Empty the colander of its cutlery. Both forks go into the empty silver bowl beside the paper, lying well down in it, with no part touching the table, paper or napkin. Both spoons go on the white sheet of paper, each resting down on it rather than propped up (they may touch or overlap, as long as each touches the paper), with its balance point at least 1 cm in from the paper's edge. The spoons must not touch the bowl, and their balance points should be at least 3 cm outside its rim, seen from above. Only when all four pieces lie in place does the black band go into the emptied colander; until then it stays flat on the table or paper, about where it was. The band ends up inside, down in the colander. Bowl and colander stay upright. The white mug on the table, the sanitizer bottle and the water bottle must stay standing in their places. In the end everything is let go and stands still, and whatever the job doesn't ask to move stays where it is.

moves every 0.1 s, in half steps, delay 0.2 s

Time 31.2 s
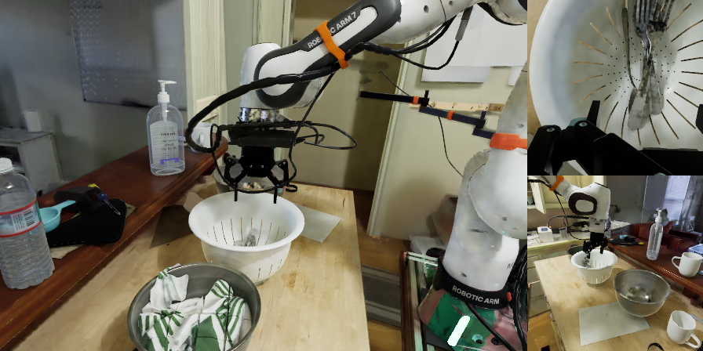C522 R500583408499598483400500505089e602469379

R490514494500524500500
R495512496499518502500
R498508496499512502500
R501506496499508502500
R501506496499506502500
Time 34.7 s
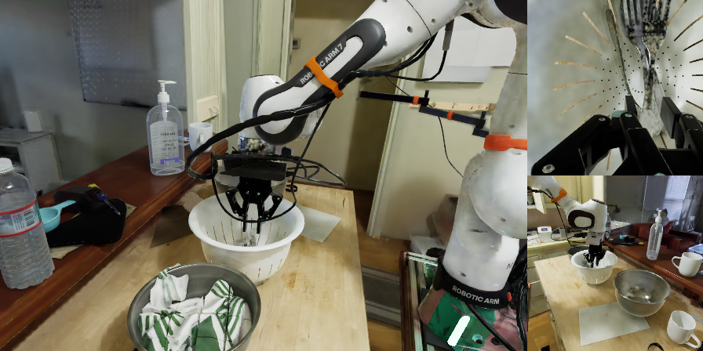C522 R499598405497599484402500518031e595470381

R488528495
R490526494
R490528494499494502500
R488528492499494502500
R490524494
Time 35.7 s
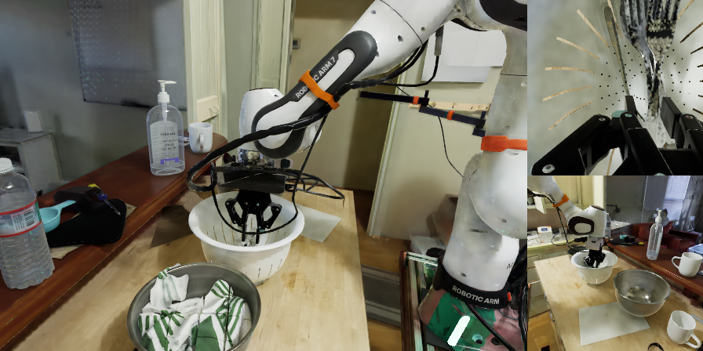C522 R498604404497599484402500518031e592471382

R491508498
R493506499
R493502502
R495500503
R495498503
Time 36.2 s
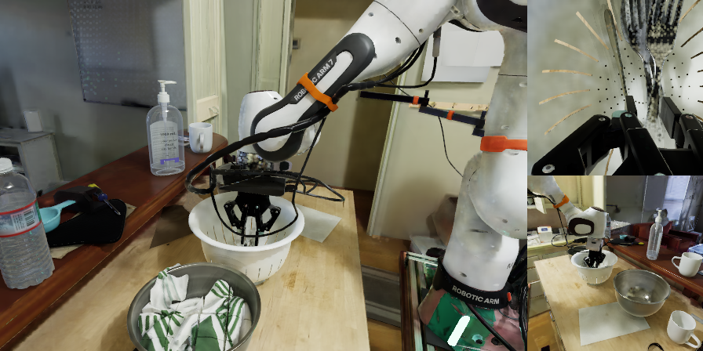C522 R498606403497599483401500516031e591471383

R497498503
hold
hold
hold
hold
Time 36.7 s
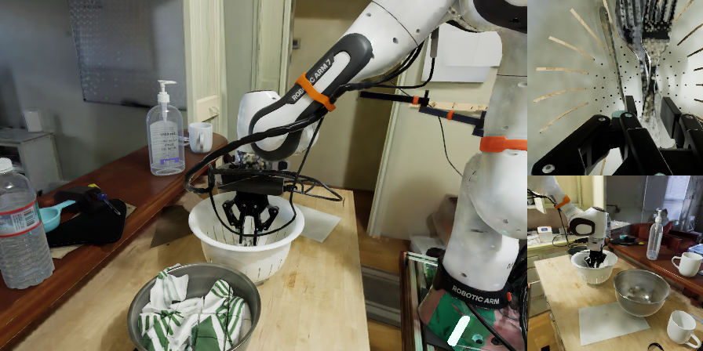C522 R497606403496599483401499516031e590472383

R503500497500500497470
R501500498500500497470
R503500500500500497472
R503500500498500499482
R503498500498500499490
R503498500498500499490
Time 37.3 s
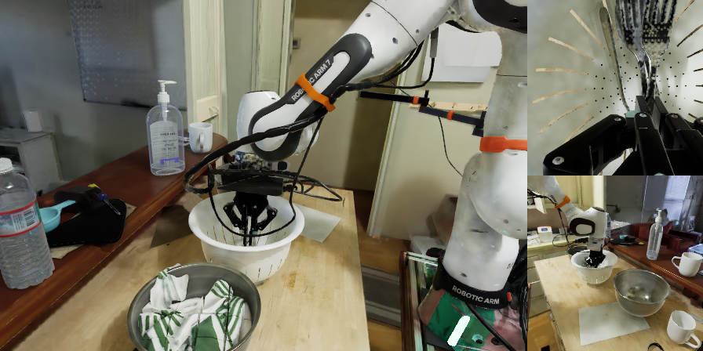C522 R497606403497599483401499516011e590472383

R503498500498500499490
hold
hold
hold
hold
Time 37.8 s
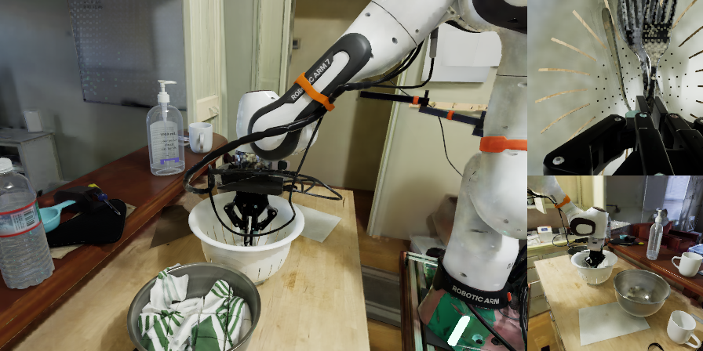C522 R497606403497598483401500516010e590472383

R500496500
R500492500
R500482503
R500474503
R503460503
R506448502
R506434502
R509424502
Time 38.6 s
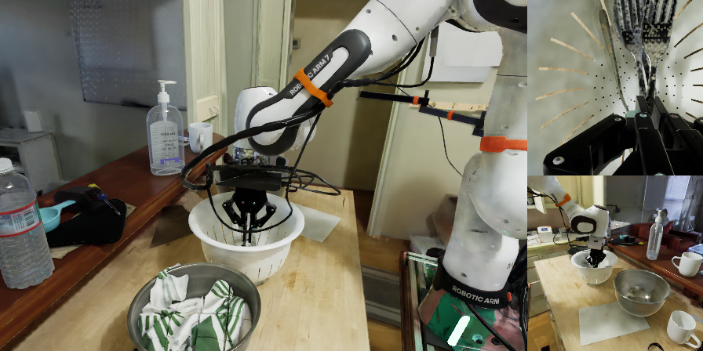C522 R496603403498598482401501516010e591471383

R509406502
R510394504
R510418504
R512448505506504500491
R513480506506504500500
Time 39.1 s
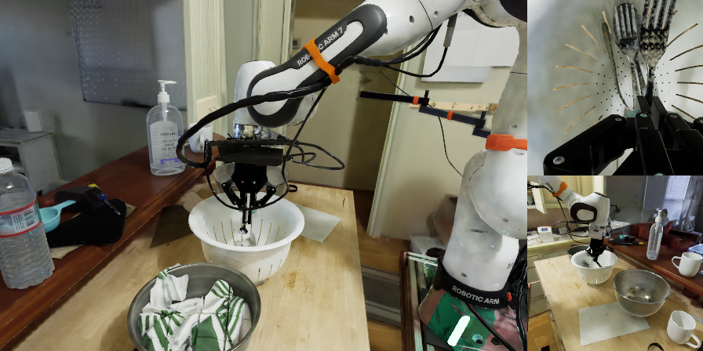C522 R496589403497598481401500514006e597470380

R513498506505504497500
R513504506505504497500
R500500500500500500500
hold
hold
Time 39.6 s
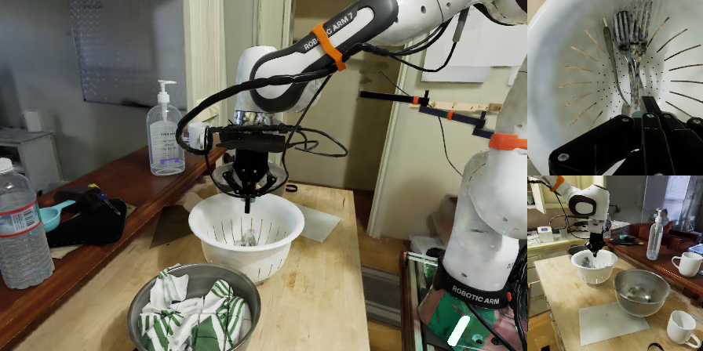C522 R496584403497598481401499515000e601469379

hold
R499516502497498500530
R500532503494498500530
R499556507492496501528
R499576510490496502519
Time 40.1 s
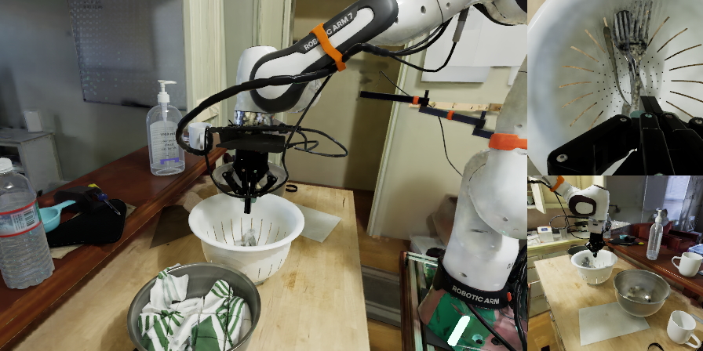C522 R496584403497598481401500515008e600469379

R494564510492496503510
R492566509493498505500
R489560506495498506500
R490554505498498506500
R490550502498498506500
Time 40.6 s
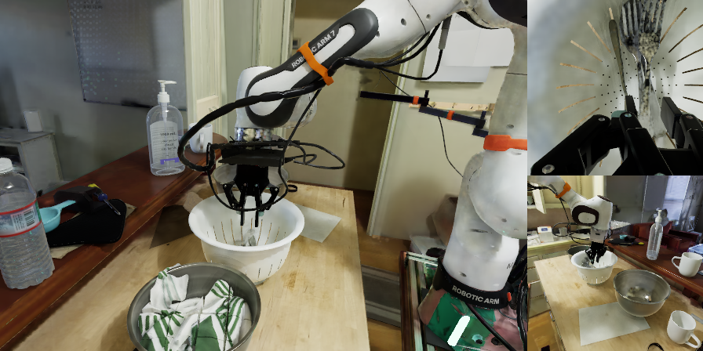C522 R497594404499597476401502513031e595470382

R491544498
R490538496
R491530498
R491526495
R491526492
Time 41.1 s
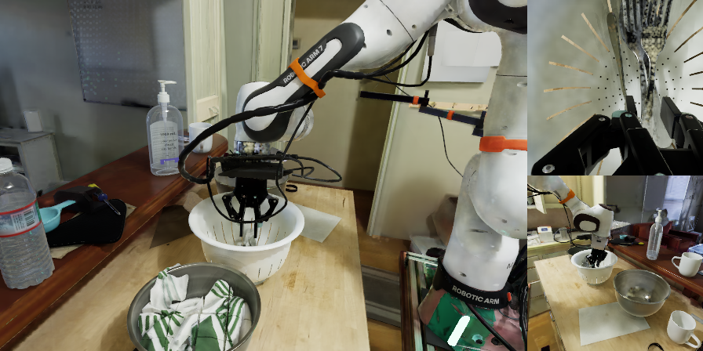C522 R497602404499597474401502512031e590472384

R491526492
R491528489
R491524492
R491518492
R491512495
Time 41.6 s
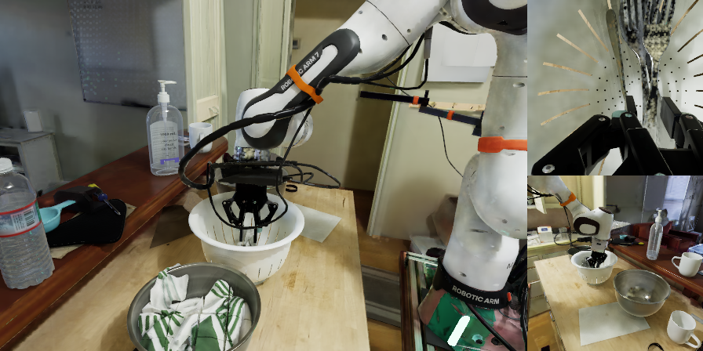C522 R497605403499596474401502512031e588472385

R491508495
R491508495
R494508495
R495506496
R498504499
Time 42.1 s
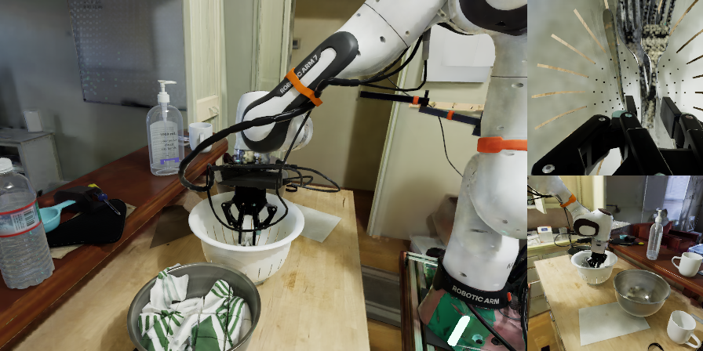C522 R496606403497597474401501512031e588473385

hold
hold
hold
hold
R500498500500500500470
R500498500500500500470
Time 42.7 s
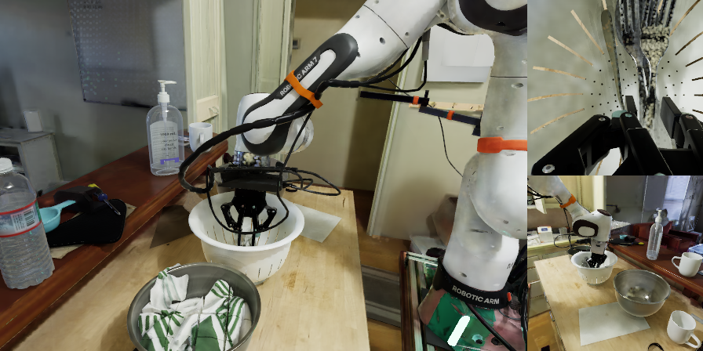C522 R496607403497597474401500512031e587473385

R500498500500500500472
R500498500500500500482
R500498500500500500490
R500498500500500500491
R500498500500500500491
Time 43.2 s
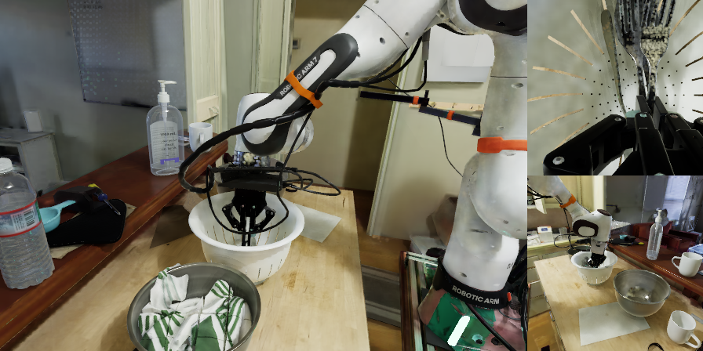C522 R496607403497597474401500512010e588473385

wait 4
R500494500
R500490500
R502482501
R500472503
R500456503
R503444503
R507432501
R509424502
R510406504
R512392505500502494491
